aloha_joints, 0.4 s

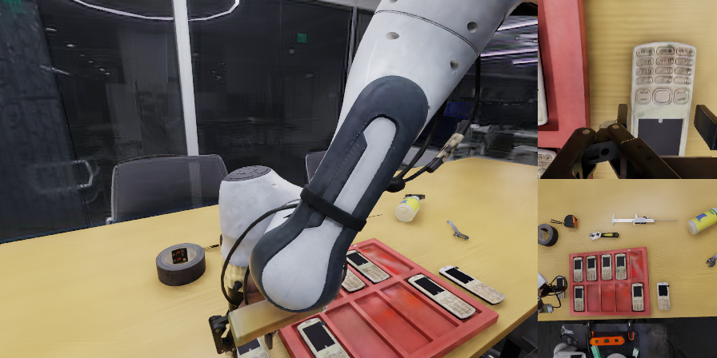R joints 28 25 10 -132 -14 156 49, 404 335 21, -1 0 -100, -1 100 0, 61. Camera 67 458 473, 86 -40 -31, -42 -91 0
[0.492, 0.428, 0.168, -2.297, -0.244, 2.714, 0.854, 0.73]

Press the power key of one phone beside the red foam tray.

[0.469, 0.360, 0.187, -2.349, -0.220, 2.707, 0.829, 0.83]
